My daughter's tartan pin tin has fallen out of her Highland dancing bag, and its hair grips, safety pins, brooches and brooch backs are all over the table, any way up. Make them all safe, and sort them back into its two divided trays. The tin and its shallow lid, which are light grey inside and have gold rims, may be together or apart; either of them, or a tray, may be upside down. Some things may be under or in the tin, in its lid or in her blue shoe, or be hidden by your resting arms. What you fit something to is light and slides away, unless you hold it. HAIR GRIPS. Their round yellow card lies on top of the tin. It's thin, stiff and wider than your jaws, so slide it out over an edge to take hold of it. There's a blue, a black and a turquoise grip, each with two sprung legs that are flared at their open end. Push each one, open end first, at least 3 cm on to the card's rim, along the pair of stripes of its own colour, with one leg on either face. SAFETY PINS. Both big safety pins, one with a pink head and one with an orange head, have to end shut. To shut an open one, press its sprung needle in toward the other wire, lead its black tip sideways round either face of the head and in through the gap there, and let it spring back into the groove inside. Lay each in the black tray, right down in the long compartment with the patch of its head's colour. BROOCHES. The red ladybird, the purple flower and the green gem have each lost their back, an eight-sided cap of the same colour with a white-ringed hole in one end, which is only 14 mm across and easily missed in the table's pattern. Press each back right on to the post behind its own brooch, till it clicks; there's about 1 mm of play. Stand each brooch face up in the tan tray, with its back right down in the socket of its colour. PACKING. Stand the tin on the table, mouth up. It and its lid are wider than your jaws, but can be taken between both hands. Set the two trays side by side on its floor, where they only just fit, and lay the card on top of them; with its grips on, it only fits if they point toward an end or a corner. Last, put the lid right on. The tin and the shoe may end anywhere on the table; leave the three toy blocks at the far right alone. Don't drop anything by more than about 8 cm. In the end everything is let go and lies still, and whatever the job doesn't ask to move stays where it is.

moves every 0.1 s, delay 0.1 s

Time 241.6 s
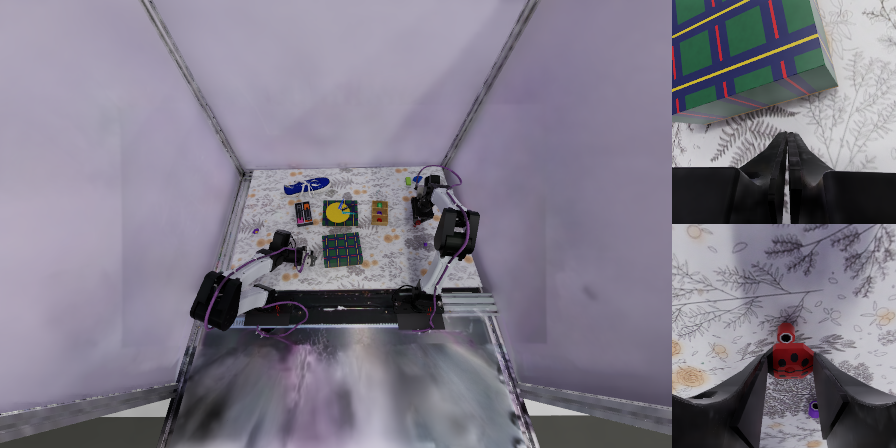C560 R595731388502597525600497504033 L476731341585551509489534407000

L504502499
L504501499
L504501498498501498500
L504501497498501498500
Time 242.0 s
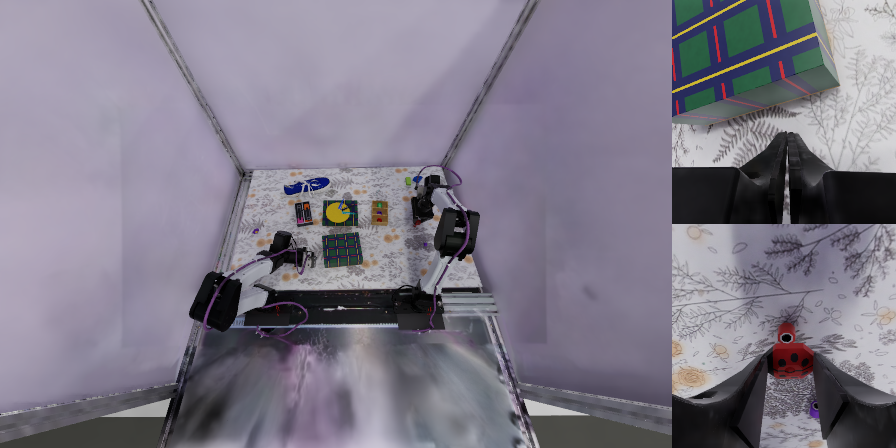C560 R595731388502597525600497503033 L477731341585551511489537408000

L504501496497502498500
L503501497497502498500
L502501497497501498500
L502500497498501498500
